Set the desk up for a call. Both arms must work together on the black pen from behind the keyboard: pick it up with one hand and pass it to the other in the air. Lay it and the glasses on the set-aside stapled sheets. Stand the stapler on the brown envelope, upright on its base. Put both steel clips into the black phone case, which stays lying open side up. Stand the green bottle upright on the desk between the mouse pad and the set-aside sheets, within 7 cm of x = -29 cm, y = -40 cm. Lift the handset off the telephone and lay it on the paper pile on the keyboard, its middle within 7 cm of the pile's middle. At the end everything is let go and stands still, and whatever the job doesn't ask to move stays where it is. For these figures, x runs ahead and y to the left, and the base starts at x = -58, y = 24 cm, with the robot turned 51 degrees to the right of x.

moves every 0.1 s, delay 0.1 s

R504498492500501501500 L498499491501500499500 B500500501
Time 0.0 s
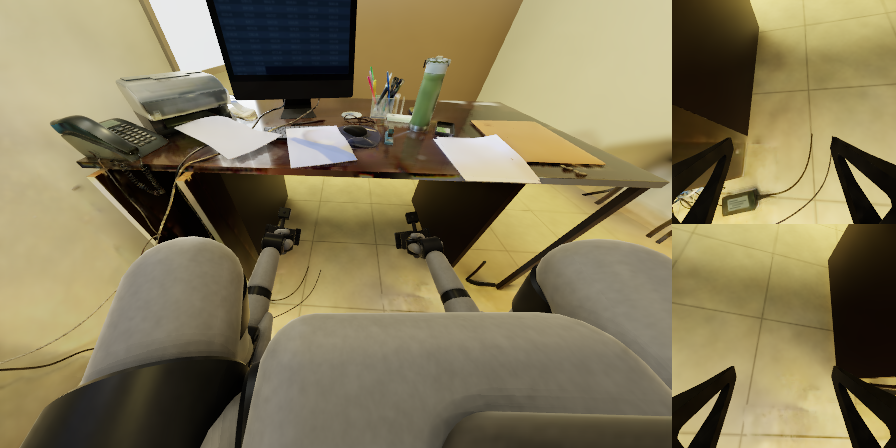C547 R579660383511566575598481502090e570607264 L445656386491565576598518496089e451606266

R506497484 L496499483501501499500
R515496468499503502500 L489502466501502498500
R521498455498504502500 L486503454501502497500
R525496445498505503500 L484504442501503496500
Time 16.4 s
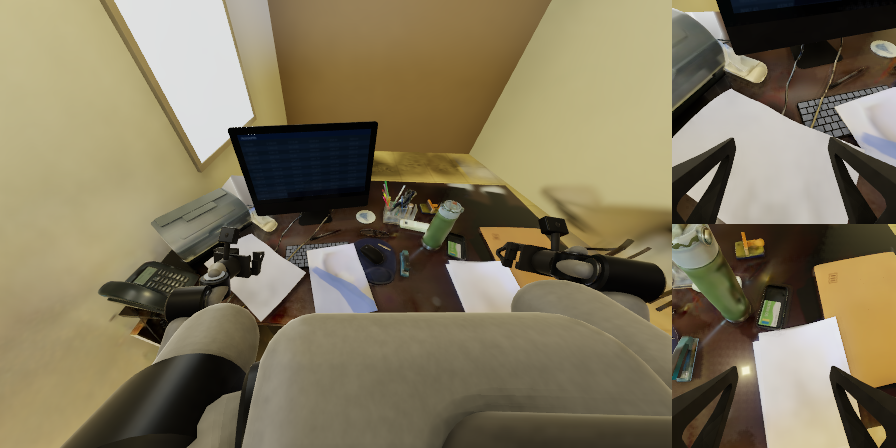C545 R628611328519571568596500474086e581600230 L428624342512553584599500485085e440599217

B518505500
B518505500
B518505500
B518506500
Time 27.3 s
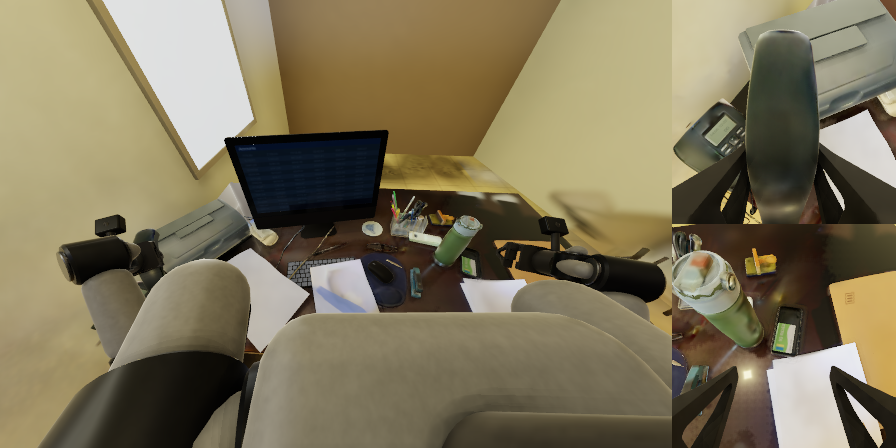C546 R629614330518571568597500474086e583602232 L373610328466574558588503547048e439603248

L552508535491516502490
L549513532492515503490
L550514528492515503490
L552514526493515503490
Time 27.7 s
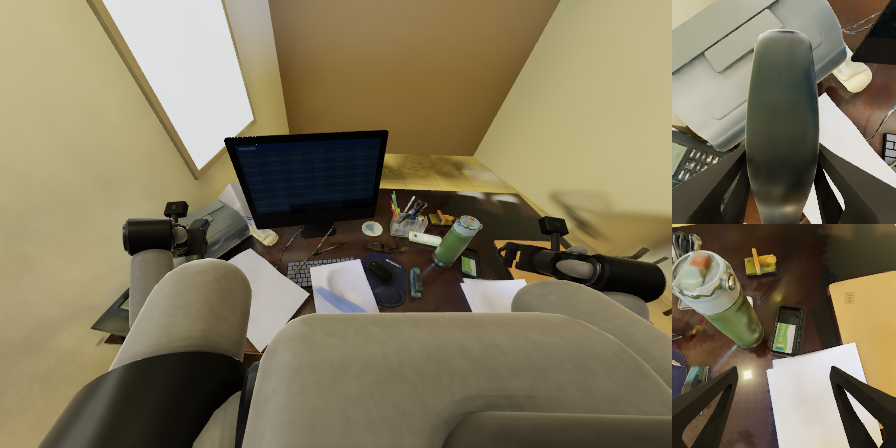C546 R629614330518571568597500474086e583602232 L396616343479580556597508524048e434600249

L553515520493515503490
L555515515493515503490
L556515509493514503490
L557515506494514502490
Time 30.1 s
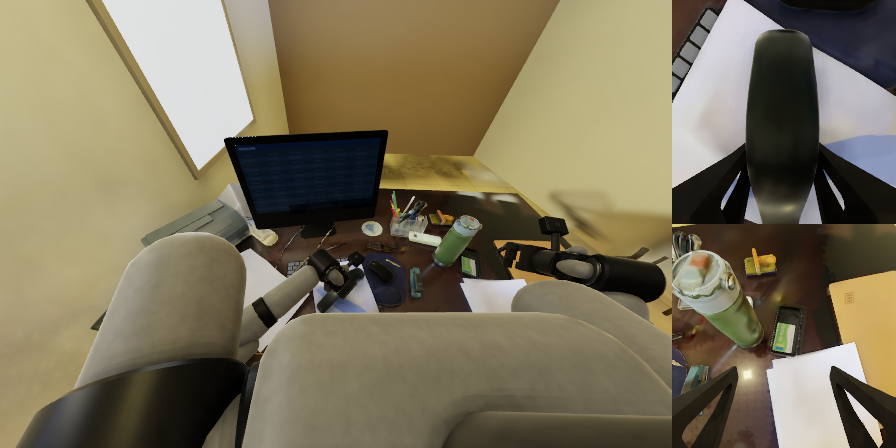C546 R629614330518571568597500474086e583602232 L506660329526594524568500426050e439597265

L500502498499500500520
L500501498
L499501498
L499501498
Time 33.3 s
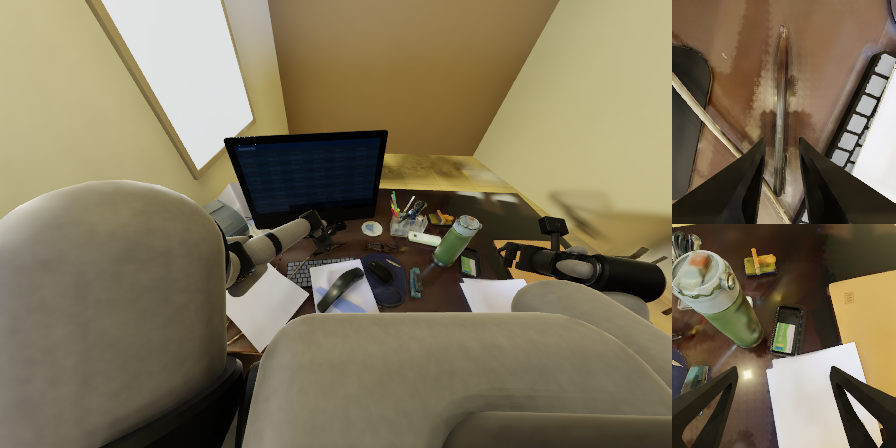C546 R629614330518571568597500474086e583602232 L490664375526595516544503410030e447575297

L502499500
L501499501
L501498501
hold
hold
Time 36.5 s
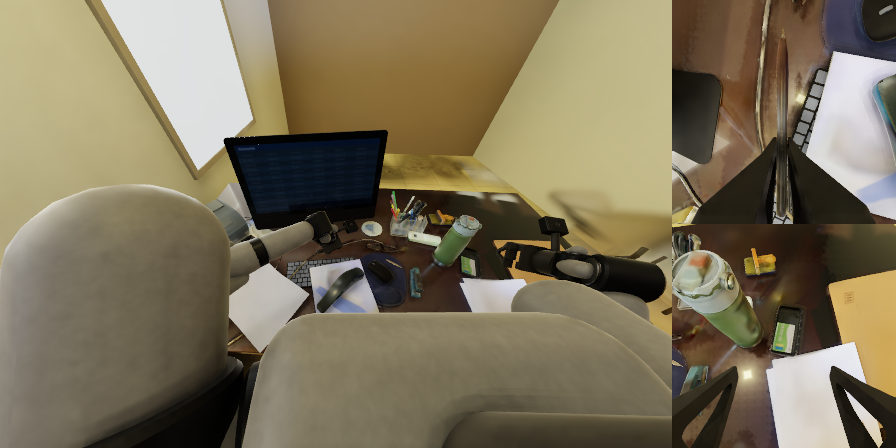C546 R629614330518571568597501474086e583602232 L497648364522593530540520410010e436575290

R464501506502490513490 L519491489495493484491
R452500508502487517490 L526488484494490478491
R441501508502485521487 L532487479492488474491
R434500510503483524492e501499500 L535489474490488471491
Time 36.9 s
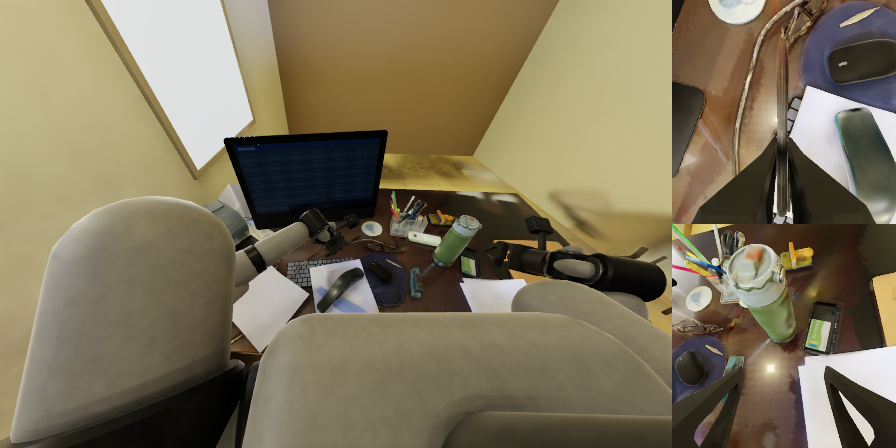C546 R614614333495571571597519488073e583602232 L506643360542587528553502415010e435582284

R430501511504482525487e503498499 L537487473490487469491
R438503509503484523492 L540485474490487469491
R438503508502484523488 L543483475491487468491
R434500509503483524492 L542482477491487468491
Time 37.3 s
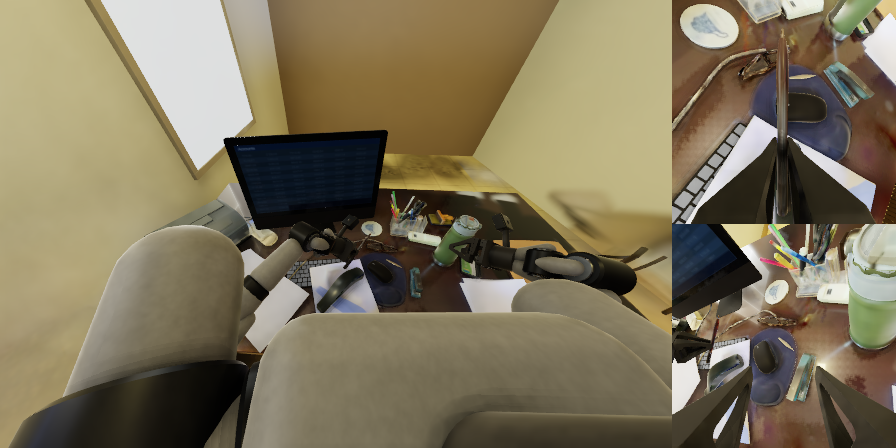C546 R586615337454558567585552513057e583603233 L520638350569567527561466428010e439596269

R436499511504483524487e508497505 L537484479491488471491
R437499513504483525492e513494508 L533484481492489473491
R449504514502489515493 L524485488495490479491
R458505516502494508500 L518488491496492485491
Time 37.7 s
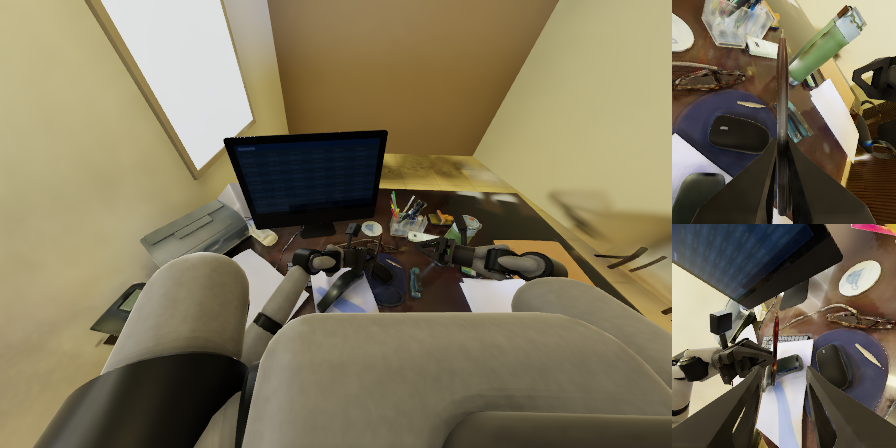C546 R559617341423534554557576533041e584603236 L534633341586540533552436443010e449606254

R472503517502498503500 L511491496498495490491
R483505515 L507491499499497493491
R492503511 L503493500500498496491
R493501507 L502494502
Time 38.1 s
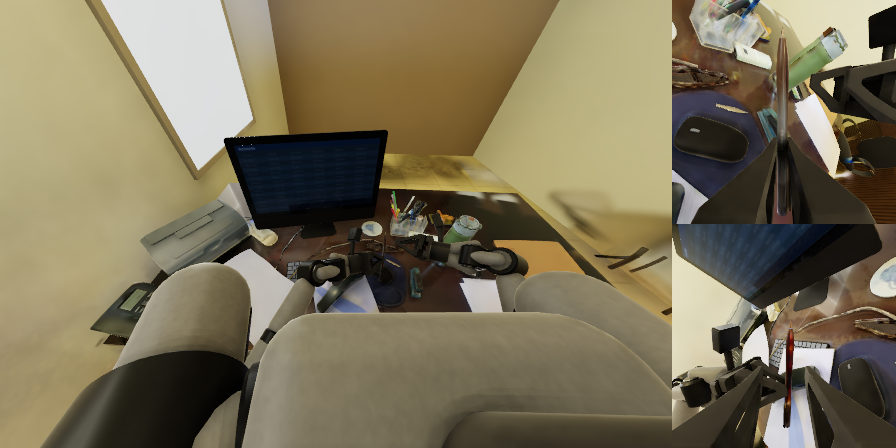C546 R547618346419529551551578536039e582604241 L538631339588531537547428449010e454609248

R498501505 L501495503
R500500503 L500495503
R501500502 L500496502
R501500502 L500496502
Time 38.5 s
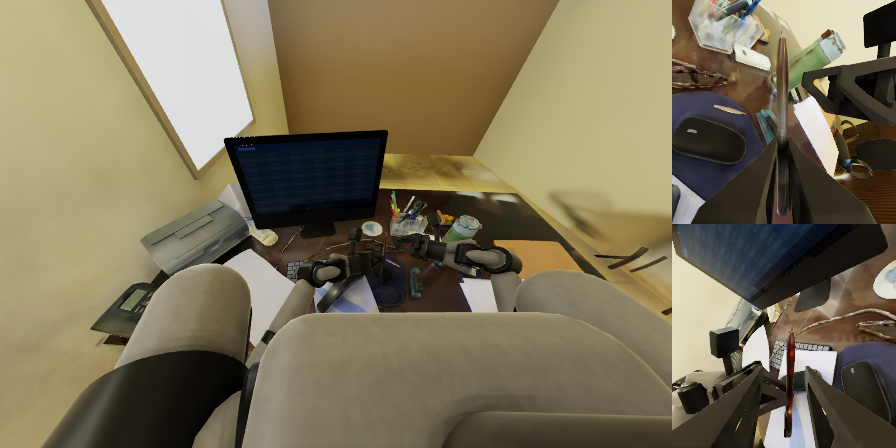C546 R546619347419529551551578537039e582605242 L538631339588530537547427449010e454609247

R501500502 L500496502
R501500502 L500497501
L500497501
L500498500
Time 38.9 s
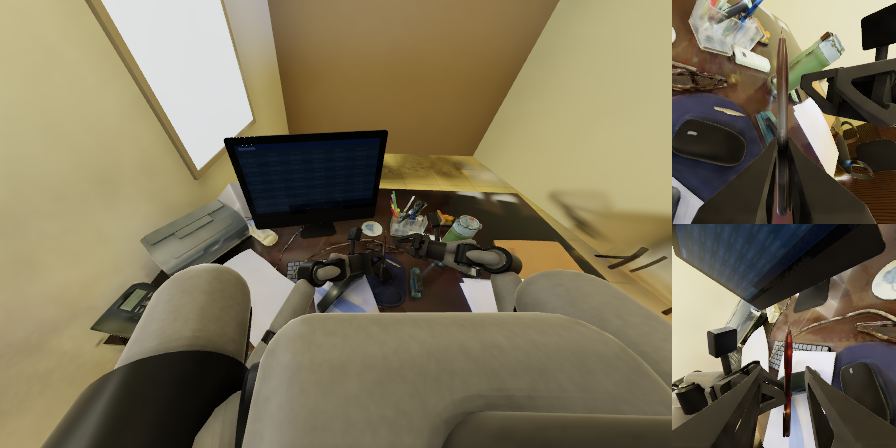C546 R546619347420529552552578536039e582605242 L538630339588530538547428449010e454609247

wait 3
R495502504
R490504507
R487505509500500500492
R487504511500501500492
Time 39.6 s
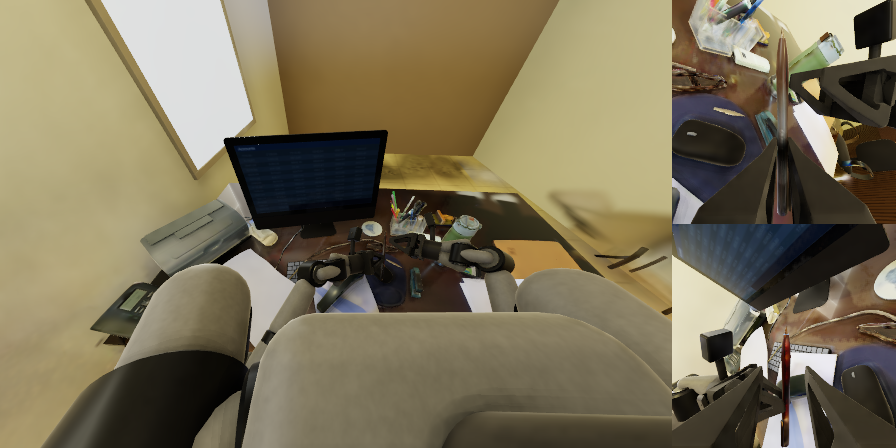C546 R543621349420530552552578536037e581605243 L538630339588530538547428449010e454609247

R489503509500501500494
R492501507
R496501505
R496500503
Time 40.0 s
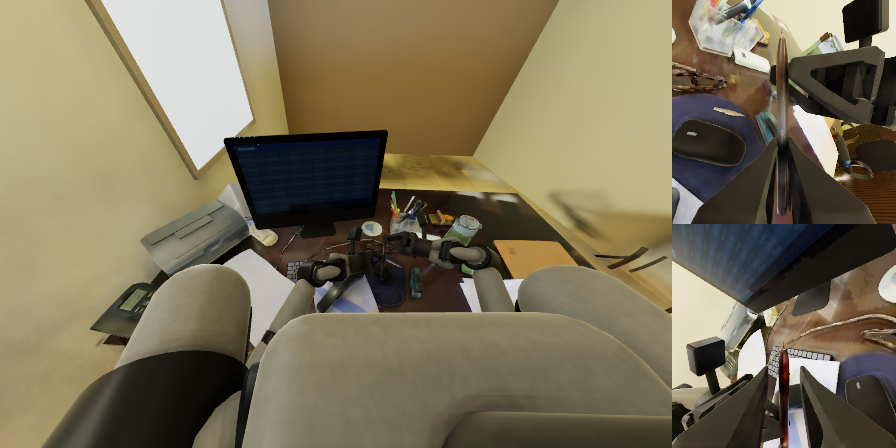C546 R539622353420530552552578536029e579606246 L538630339588530538547428449010e454609247

R499500501500500500471
R500499500500500500471
R501499500500500500486
R500499500500500500491
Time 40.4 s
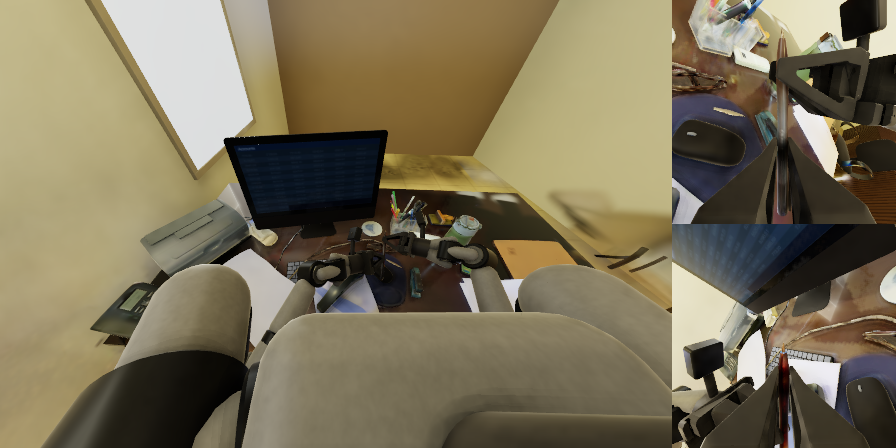C546 R538623353420530552552578535010e578606246 L538630339588530538546428449010e454609247

R500499500500500500491
R500499500500500500491
L500499500500500500521
L500499500500500500521
L500499500500500500516
hold
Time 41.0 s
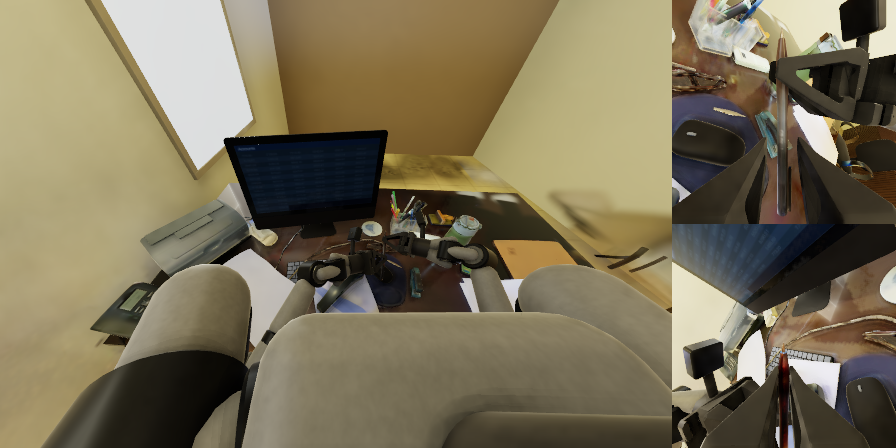C546 R539623353420530552552577535010e578606246 L538630339588529538546428449028e454609247

hold
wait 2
R508497495 L492497497
R517495489 L485495494
R532502480498499492491 L472494491499501501506
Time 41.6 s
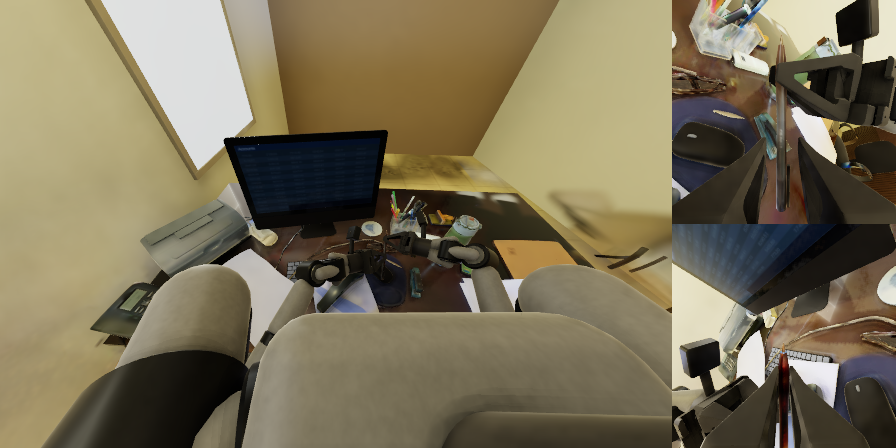C546 R541622353421530554553577535010e579605246 L536628339588528539546427449029e453609246

R537512470495497485491 L463496486498501501506
R546520467493497479491 L450498494503496508509
R551525465492497476491 L445502498506492513507e469486478
R555528465491496475491 L442506506507489516509e471485482
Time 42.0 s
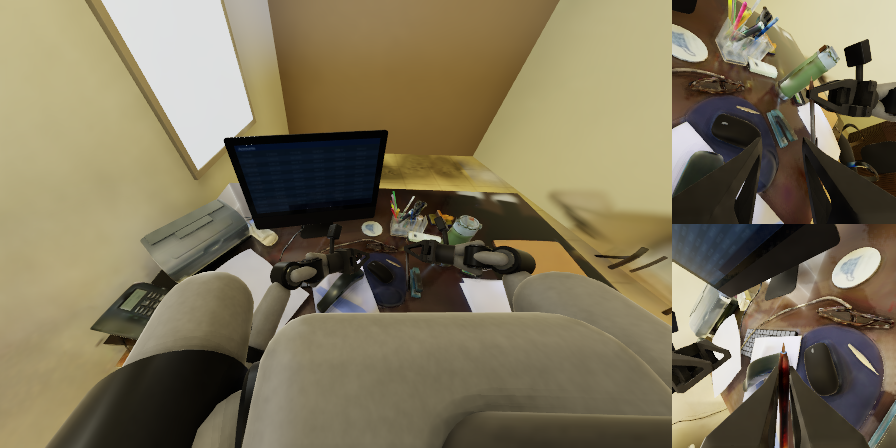C546 R559627344430551551570564531010e589600239 L519624338584531544552432448038e445606240

R555527466490496474491e535468482 L441510512508488517506
R555526468490497474491 L442509515508489517509
R557525471491497473491 L442509515508488517506
R559526473491497474491 L444507515508488516508
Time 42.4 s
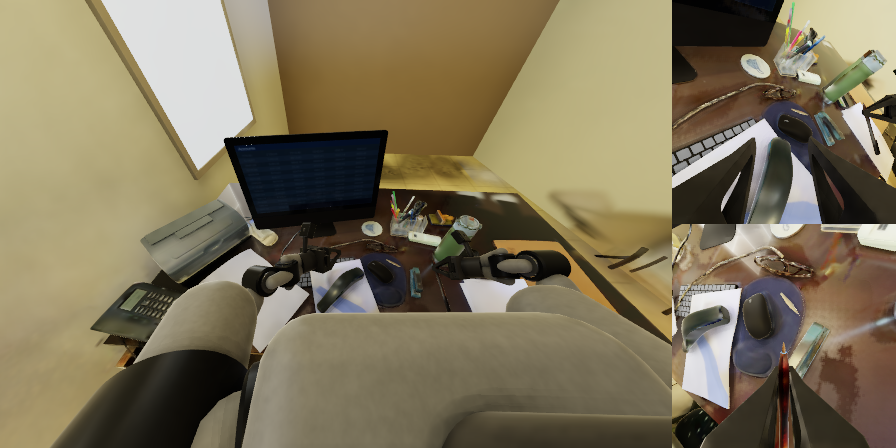C546 R582638332453578541588539527010e601590232 L495627344567541562573452452049e436602234

R560524475491497475491 L448507513507489515505e486489493
R563524477492498475491 L457506511505492512506e486489497
R563523479492498475491 L465506509504494510500
R561524482492498474491 L475508505502495508500
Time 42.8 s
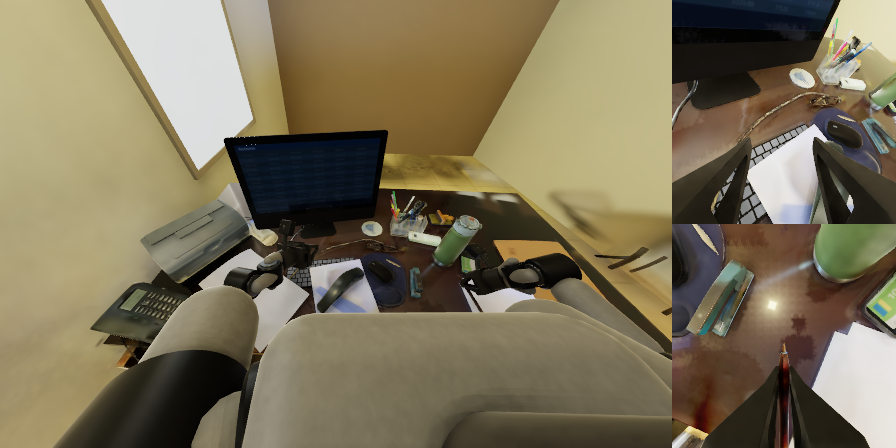C546 R608648323484594531596508527010e608581230 L476627350551544574586471458056e432599231

R559525485492498474491 L482506503501496506500
R538530489494498485491 L487504502501497504500
R523532496498499495491 L489504502501497503500
R511521503 L493504500e491493502
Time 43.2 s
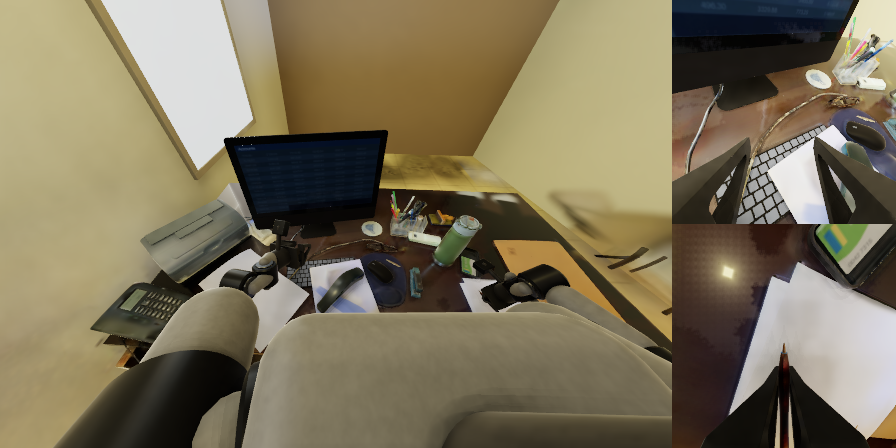C546 R627661316509597521594485529010e611577233 L471628351545544578589477461057e431598231

R506513504 L495503500e490492503
R502507504 L497503500
R501505502 L498503500
R501501501500500499514 L498503500
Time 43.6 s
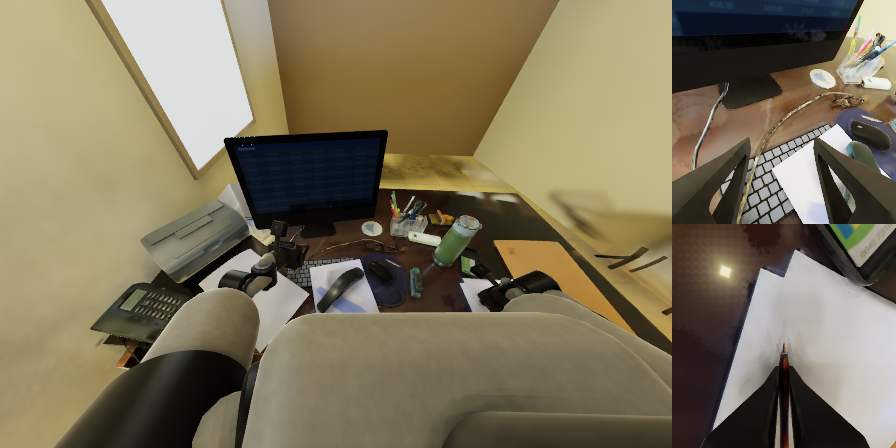C546 R629667317510597522594483530010e611577236 L469629351543545578590479462057e429597231

R500500501500500500513 L498502500
R500499501500500500511
hold
hold
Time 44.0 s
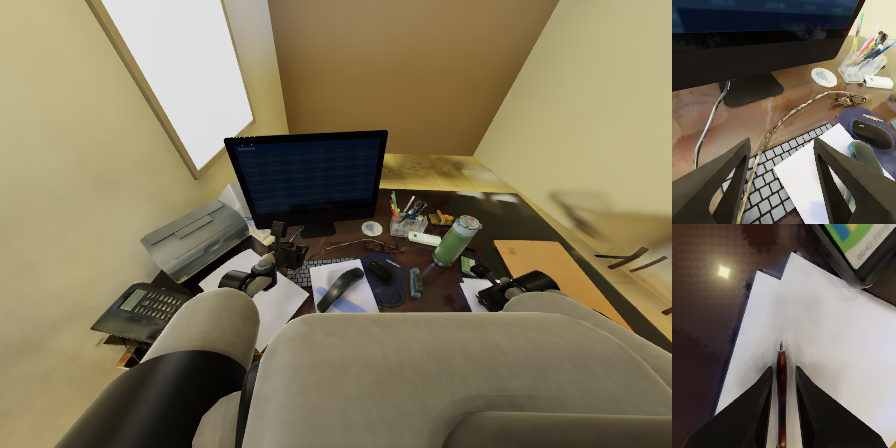C546 R630667317511597522594483530021e611577236 L469629351543545578590479463057e429596231

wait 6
R499490499
R499480498
R488467500499496500500
R475464499498492501500
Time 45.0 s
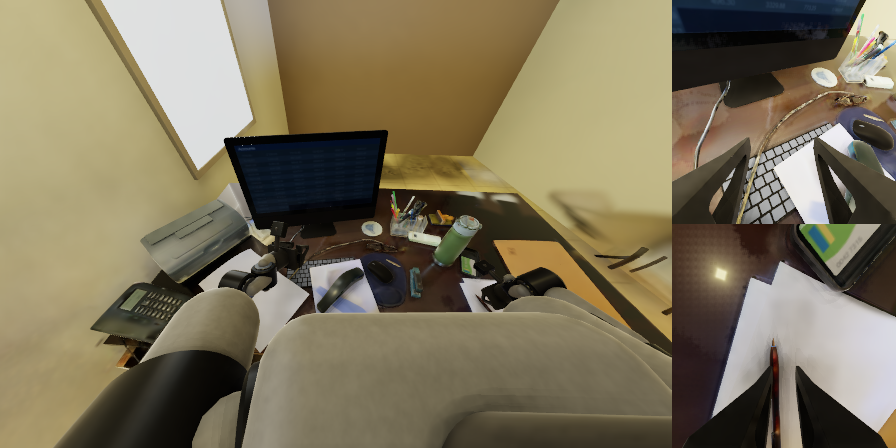C546 R630661318513596523594481529021e612576235 L469629351543545578591479463057e429596231

R455472507497484502507
R442484513496478502507
R435488520496474503510
R439483527498474502506
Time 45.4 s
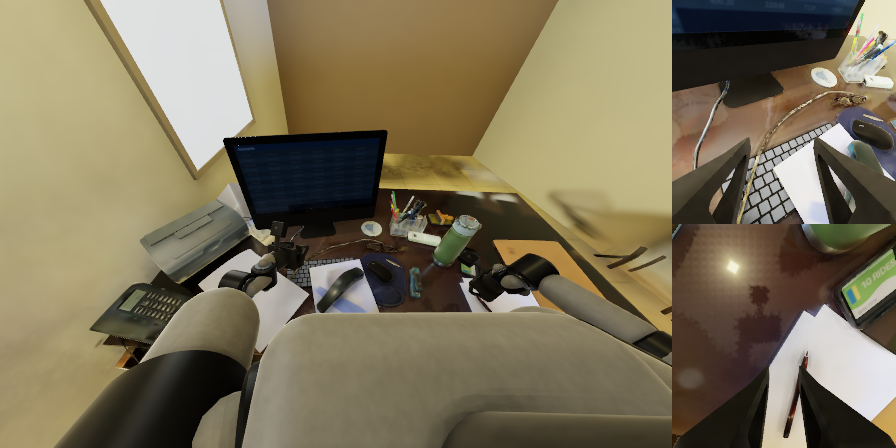C546 R612652322505597522585484551029e615570237 L469629351543545578591479463057e429596231

R444479536500473501509
R446477541501473500506
R446475551501475500508
R441474558502478500506
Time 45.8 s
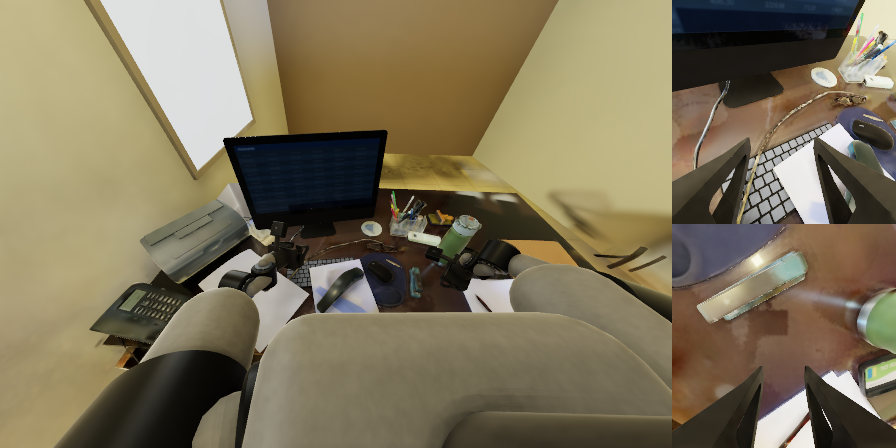C546 R590650331497599516561489579039e616562254 L469629351543545578590479463057e429596231

R444476559502483500509
R449481555501485499506
R451486553500485499508
R449487554500484500506
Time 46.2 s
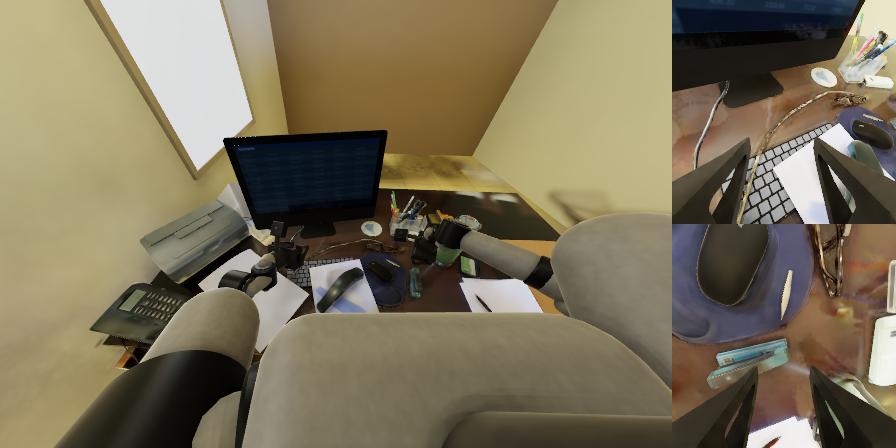C546 R569645351495599514539489592049e607568272 L469629351543545578591479463057e429596231

R456493551500485500508
R461499546500485500505
R472514531499491500500
R481525519
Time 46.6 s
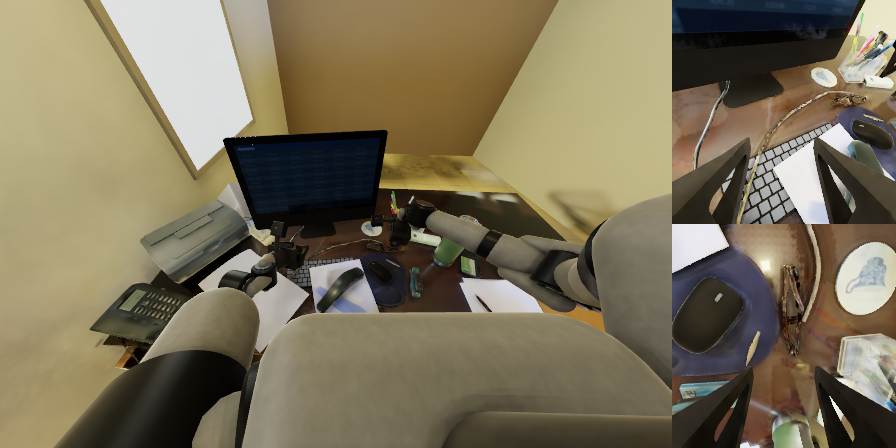C546 R554645371494599514519488597057e593570288 L469629351543545578591479463057e429596231

R489525509
R494521505
R497511506
R499507504
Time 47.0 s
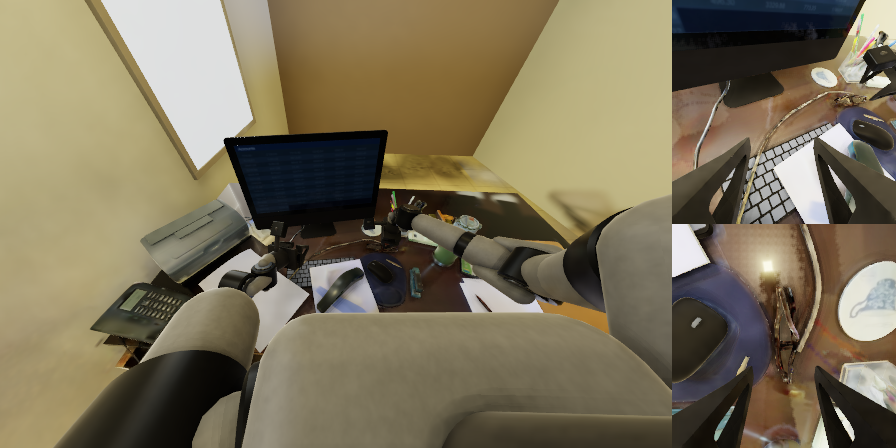C546 R550654374494599511517490598057e585574292 L469629351543545578591479463057e429596231

R498503502
hold
hold
R501499502
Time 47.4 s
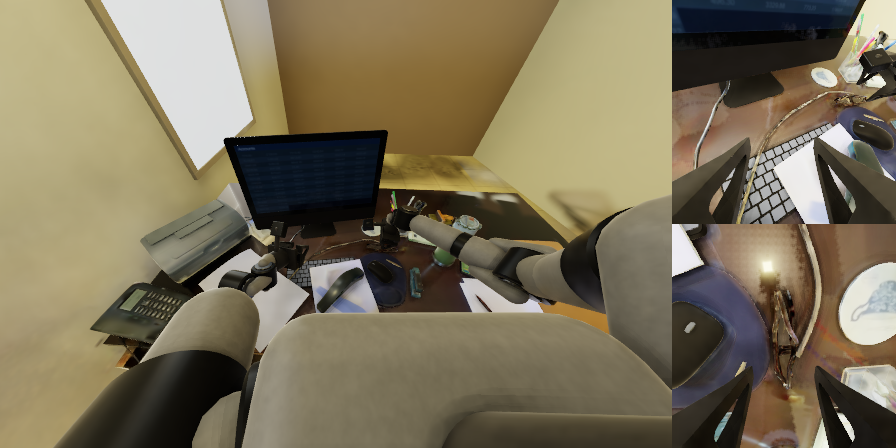C546 R550656375493599512517490598057e584574292 L469629351543545578591479463057e429596231

hold
hold
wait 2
R507505499500499500495
R514512498500498500495
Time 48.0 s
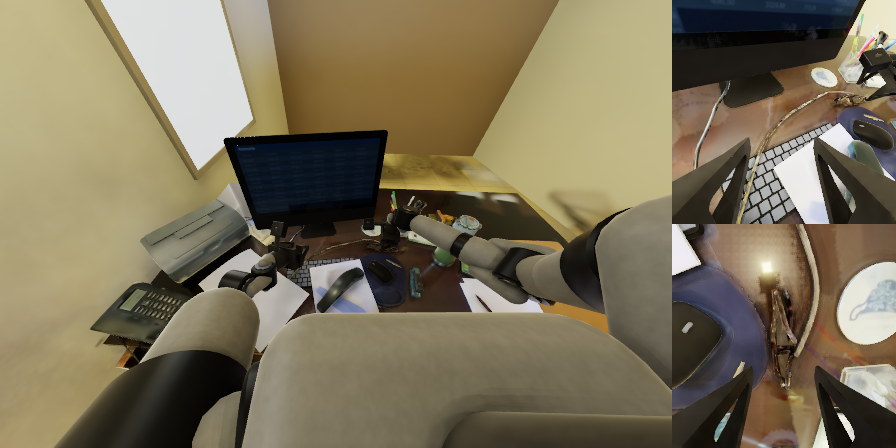C546 R550656375493599512517489598056e584575292 L469629351543545578591479463057e429596231

R518519496499498500490
R518523496499499500493
R510519498500500499493
R502515499
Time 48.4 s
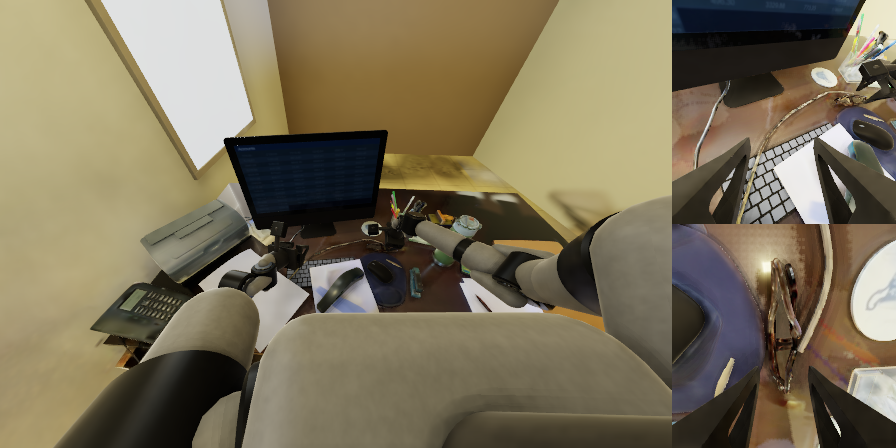C546 R556663375493599512515489598044e584577291 L469629351543545578590479463057e429596231

R494508501
R496504502
R500501501500500500490
R501500500500500500490
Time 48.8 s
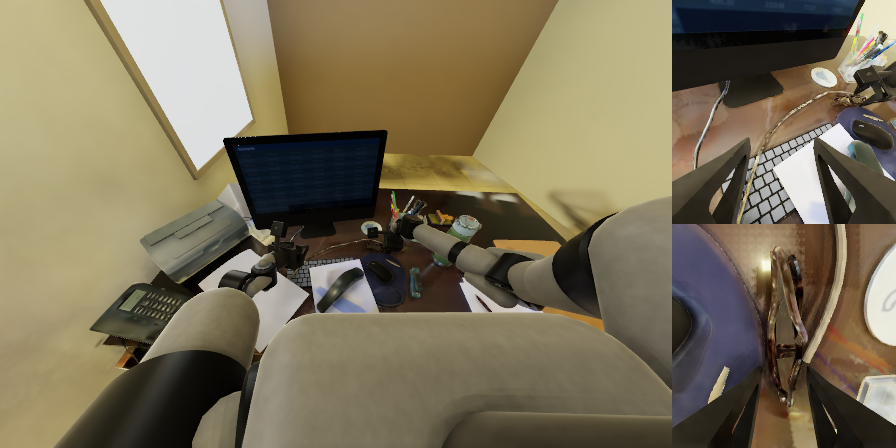C546 R555667375493599512515489598039e582578292 L469629351543545578591479463057e429596231

R500499500500500501495
hold
hold
hold
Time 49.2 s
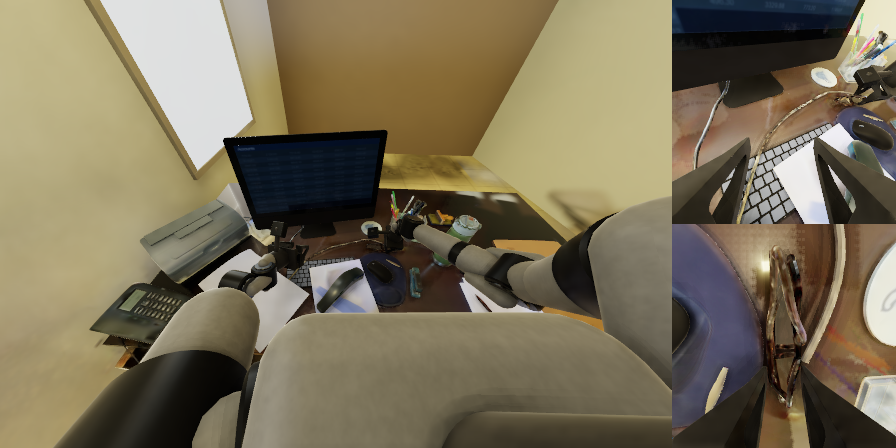C546 R555667375492599512515489598031e582578292 L469629351543545578591479463057e429596231

R500499500500500500478
R500499500500500500478
R500499500500500500485
R500499500500500500485
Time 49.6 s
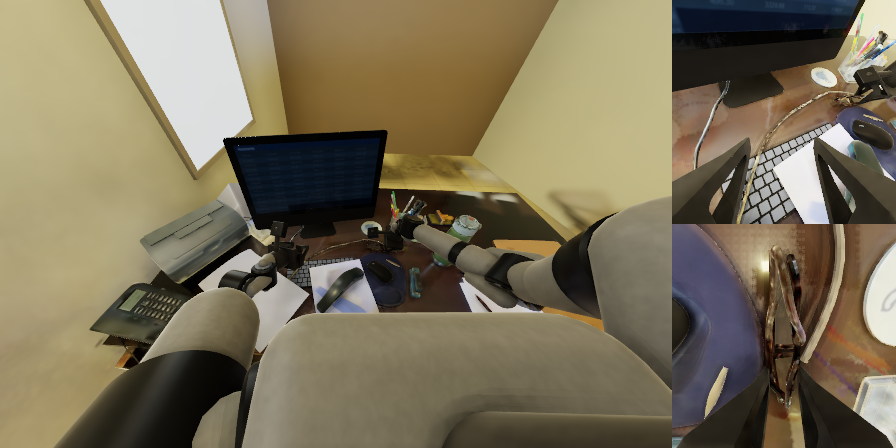C546 R555667375492599512515489598025e582578291 L469629351543545578591479463057e429596231

R500499500500500500485
R500491495
R500482490
R502468485
R505458483
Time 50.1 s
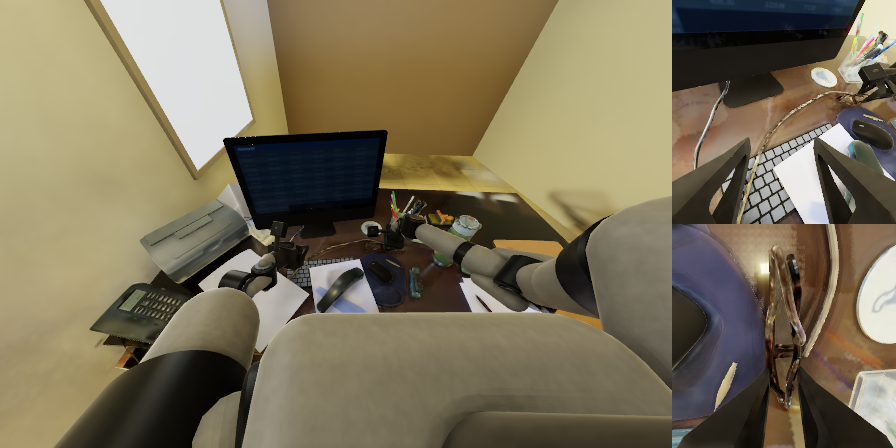C546 R554662373491599514515488598025e586577290 L469629351543545578591479463057e429596231

R506456486
R507457491
R504469492
R502480492
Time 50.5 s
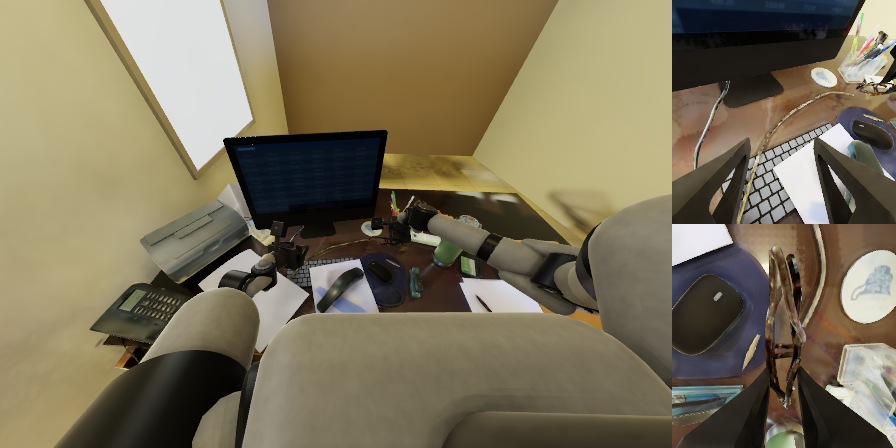C546 R555646369491599514515487598025e595570286 L469629351543545578591479463057e429596231

R502491494
R501497496
R501499497
R500499497
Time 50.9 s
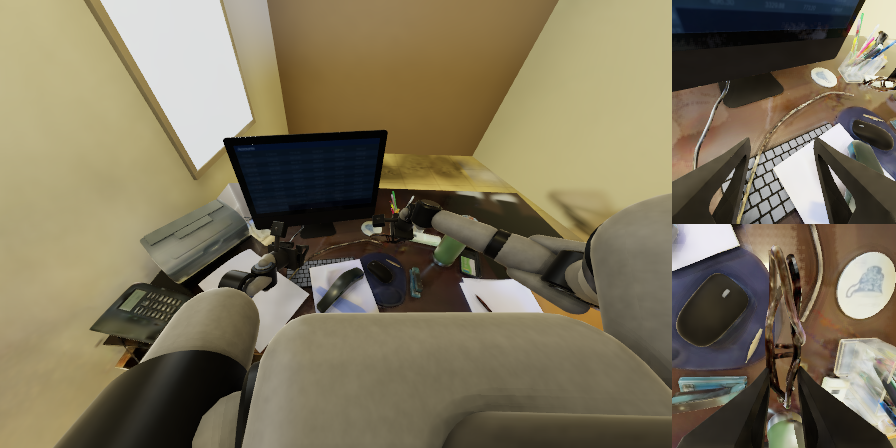C546 R555642368492599514515487598025e597567286 L469629351543545578591479463057e429596231

R500499497
R501499497
R500499498
hold
hold
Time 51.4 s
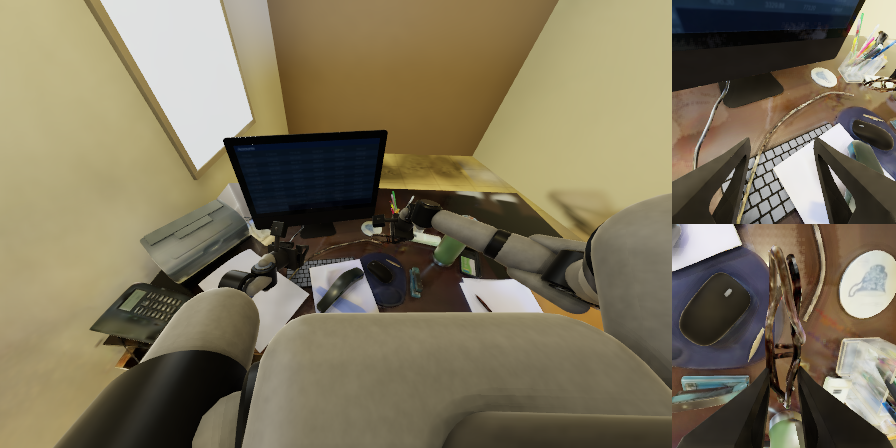C546 R555643367492599513515489598025e597567286 L469629351543545578591479463057e429596231

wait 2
R506498493499504499490
R513498486499508499490
R524499474499515499490
R533501466499520498490
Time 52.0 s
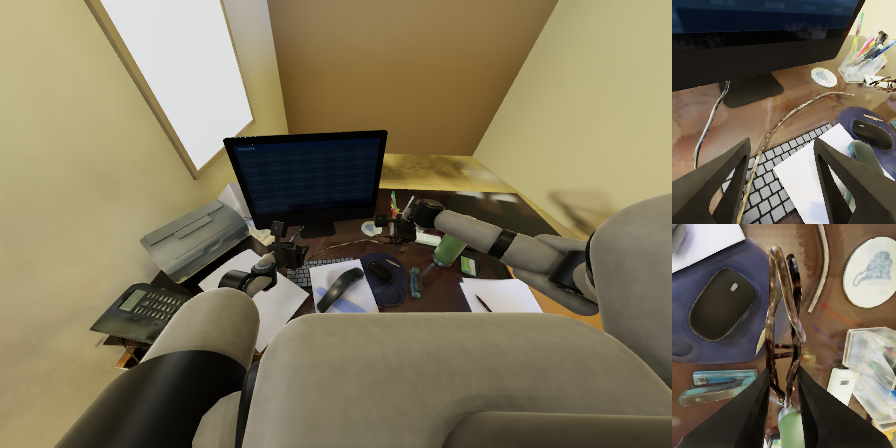C546 R558641363493599512523490597025e599566283 L469629351542545578591479463057e429596231

R544503459499525496490
R549502456500528496490
R551503453499530496490
R552507451498530496490
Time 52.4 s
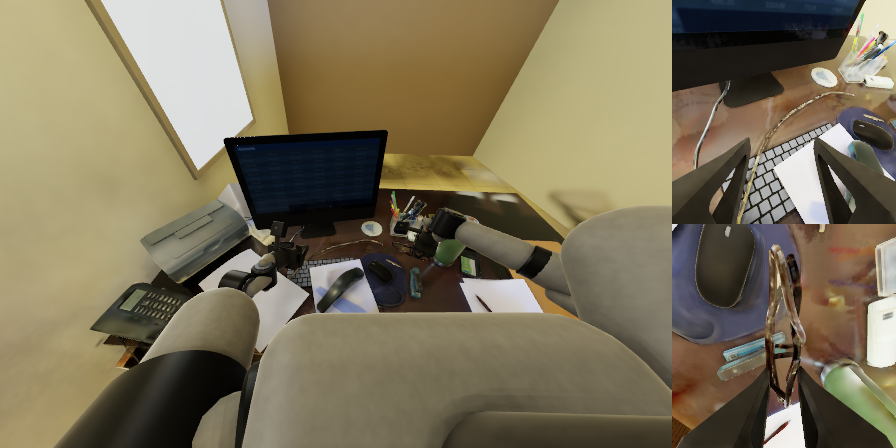C546 R575640347501599512556490582025e607567272 L469629351543545578591479463057e429596231

R551509451497530497490
R550511450497530497490
R549513450498521498490
R551511451499513498490
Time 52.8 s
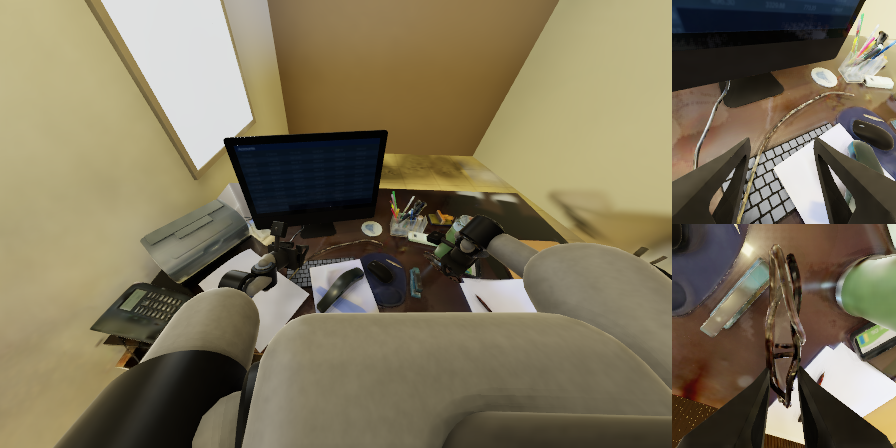C546 R595641330508599508585489552025e611573255 L468629351542545578591479463057e429596231

R551514451499507500490
R545519450499504503490
R548519452499504502490
R551521451498506502490e491497454
